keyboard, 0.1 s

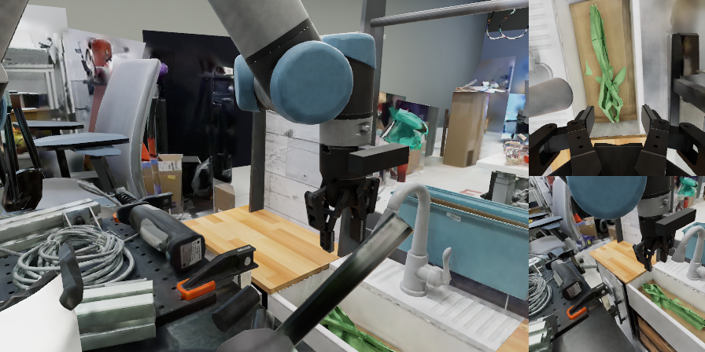R 125 256 539, 4 100 3, -84 5 -54, 53. Camera 505, 0 28 96, 100 0 0

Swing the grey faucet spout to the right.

> d1 f1 w5 z14
